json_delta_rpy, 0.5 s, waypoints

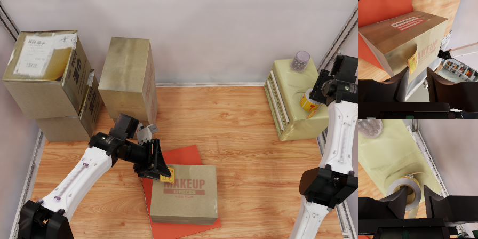R 538 -488 223, 60 -32 -74, -44 -90 3, 36. L 281 52 175, 0 -72 -70, -1 -70 72, 37. Camera -6 -5 1027, 49 1 -87, 0 -100 -1

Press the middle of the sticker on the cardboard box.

{"right": {"position": {"x": -16.5, "y": 5.3, "z": 28.7}, "rotation": {"roll": 0.6, "pitch": 1.6, "yaw": -0.6}, "grip": 0.43}, "left": {"position": {"x": -7.4, "y": 30.9, "z": -6.1}, "rotation": {"roll": 28.2, "pitch": 1.1, "yaw": 0.4}, "grip": 0.53}}
